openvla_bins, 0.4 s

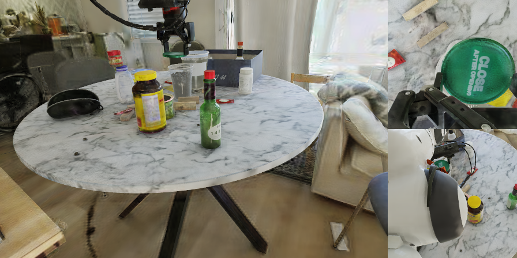R -63 -266 803, 2 89 46, -82 -24 51, 85. Camera 280, -5 -89 -44

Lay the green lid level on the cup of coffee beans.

129 127 130 128 128 128 129
